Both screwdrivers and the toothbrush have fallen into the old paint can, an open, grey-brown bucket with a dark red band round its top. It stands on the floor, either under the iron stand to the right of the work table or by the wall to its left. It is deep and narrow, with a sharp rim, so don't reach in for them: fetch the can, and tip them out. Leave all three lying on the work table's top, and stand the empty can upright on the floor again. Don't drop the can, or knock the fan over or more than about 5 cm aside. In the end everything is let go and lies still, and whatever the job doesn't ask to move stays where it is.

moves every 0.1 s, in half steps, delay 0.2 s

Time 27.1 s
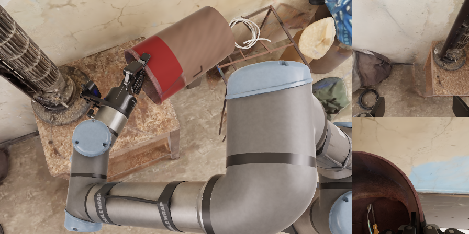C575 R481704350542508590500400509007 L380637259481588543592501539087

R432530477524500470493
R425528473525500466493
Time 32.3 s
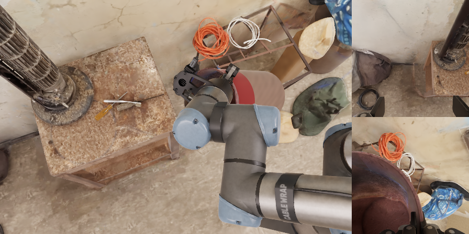C575 R539711339533573560544432558007 L380637259481588543592501539087

R671632502433490569493
R659652499443490562493
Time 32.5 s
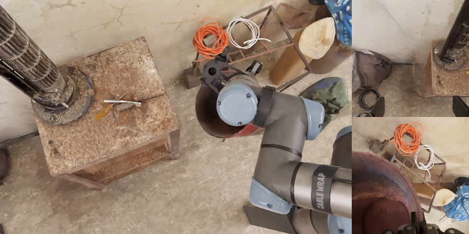C575 R551716339521586546553450569007 L380637259481588543592501539087

R651668498450490556494
R638684492460490548494
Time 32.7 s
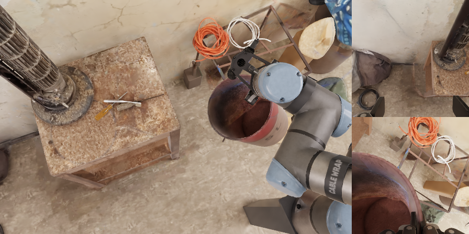C575 R561725339508594532557469576007 L380637259481588543592501539087

R627698487467492540494
R616710483475492534494
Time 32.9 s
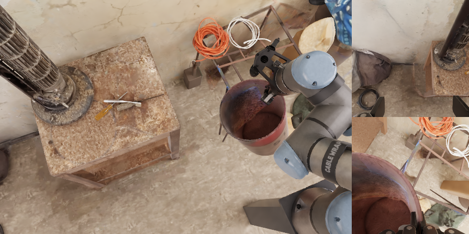C575 R570735339496598521559485580006 L380637259481588543592501539087

R605718478482494530494
R595724477488496526494
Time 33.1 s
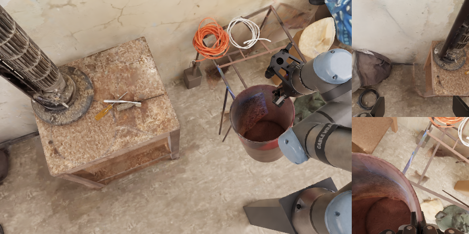C575 R578746339487598514558496582006 L380637259481588543592501539087

R585728476493498523494
R575732479498500520494
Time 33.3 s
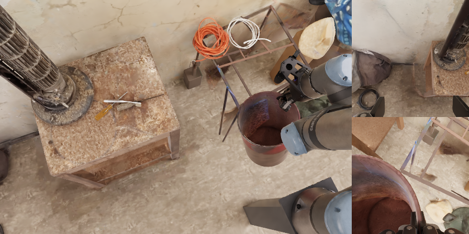C575 R584759338480598509557504582006 L380637259481588543592501539087

R567736479502500520494
R558740482505502518494
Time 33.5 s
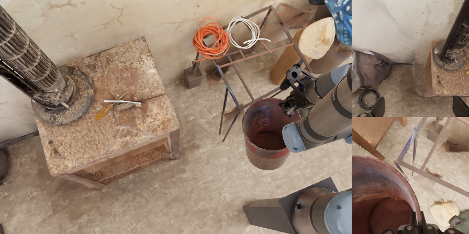C575 R590773337475597507556508583006 L380637259481588543592501539087

R550744486509504517494
R540746491512506516494
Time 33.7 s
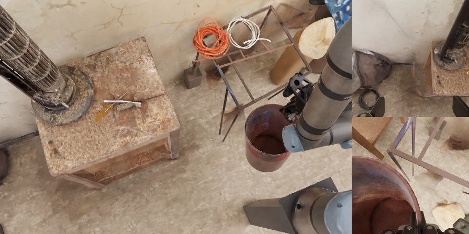C575 R594787336472596507555510583006 L380637259481588543592501539087

R532746497514508515494
R524746505517510513494
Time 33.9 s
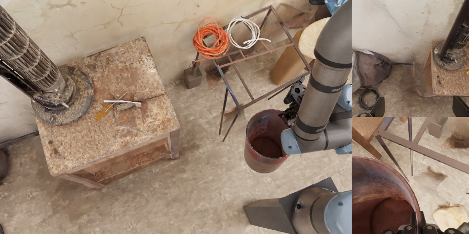C575 R597802336468594509556511582006 L380637259481588543592501539087

R517746512519510514494
R510732516517510512494
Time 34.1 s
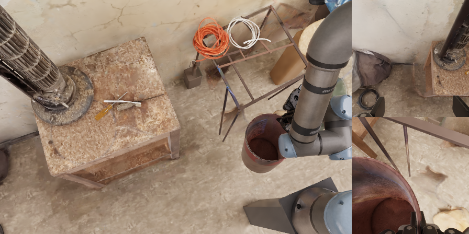C575 R599816336465593512556510582006 L380637259481588543592501539087

R504720520515510511494
R502686515512508508494
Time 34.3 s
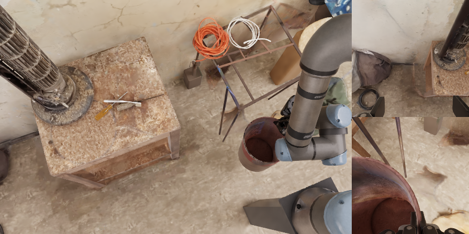C575 R600831337463591516558509581006 L380637259481588543592501539087

R501658511508506507494
R500620506505504504494
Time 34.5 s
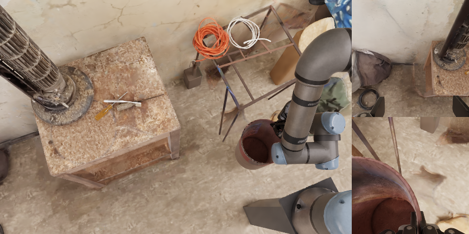C575 R600845339461590520559507580006 L380637259481588543592501539087

R499590502
R500566500
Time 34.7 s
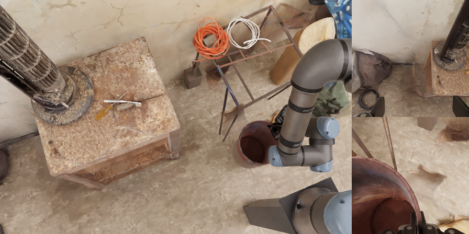C575 R600855340460589523560507580006 L380637259481588543592501539087

R501550498
R501534498
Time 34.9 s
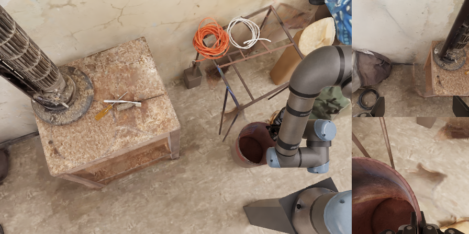C575 R600861340460588524560506579006 L380637259481588543592501539087

R501522498
R501512498
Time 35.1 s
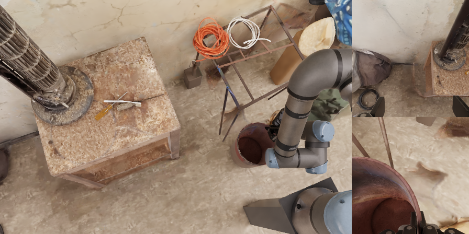C575 R601864340460588524561506579006 L380637259481588543592501539087

R501506498
R501504498
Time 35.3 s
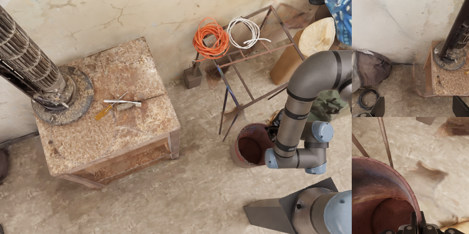C575 R601865340460588524561506579006 L380637259481588543592501539087

hold
hold
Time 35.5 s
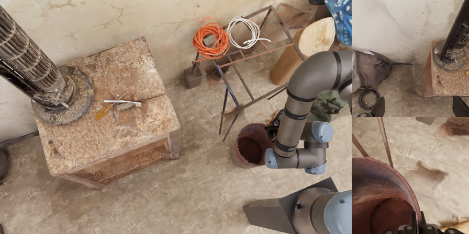C575 R601866340460588524561506579006 L380637259481588543592501539087

hold
hold
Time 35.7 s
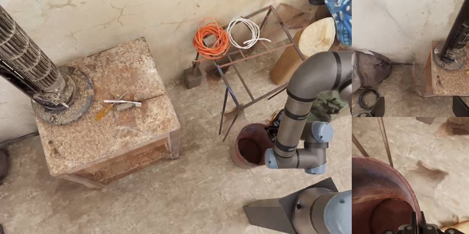C575 R601866340460588524561506579006 L380637259481588543592501539087

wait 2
R500500500500500500534
R500500500500500500534
R500500500500500500534
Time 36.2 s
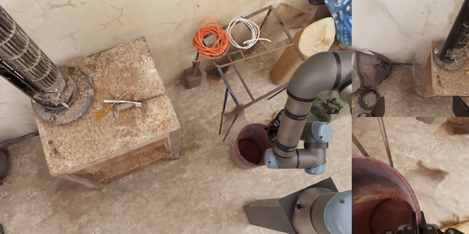C575 R601866340460588524561506579006 L380637259481588543592501539087

R500500500500500500534
R500500500500500500524
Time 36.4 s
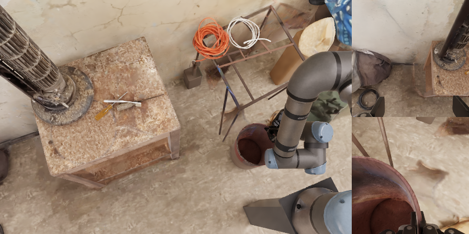C575 R601866340460588524561506579011 L380637259481588543592501539087

R500500500500500500510
hold
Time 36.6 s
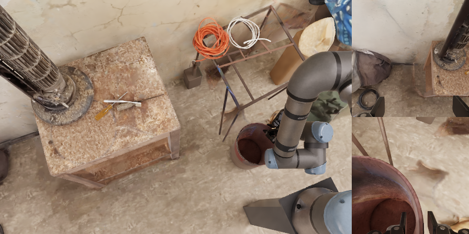C575 R601866340460588524561506579035 L380637259481588543592501539087

hold
R503484497
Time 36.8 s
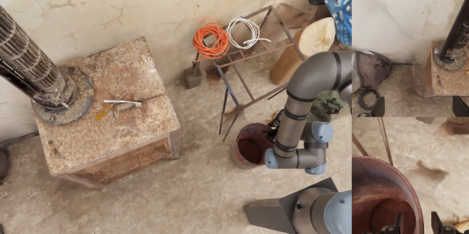C575 R601866340460588524561506579040 L380637259481588543592501539087

R508466494
R517434486
R526408485
R542386471
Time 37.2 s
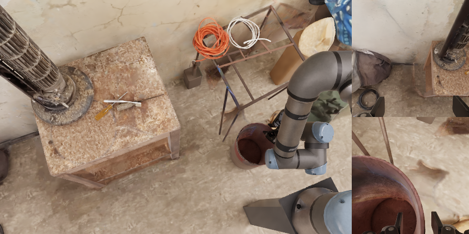C575 R601865339460588524561507579040 L380637259481588543592501539087

R556372461
R562372454
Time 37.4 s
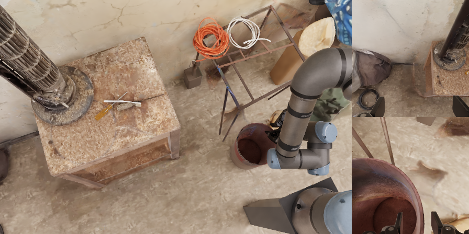C575 R602860338460588524561507579040 L380637259481588543592501539087

R565378453
R557398459
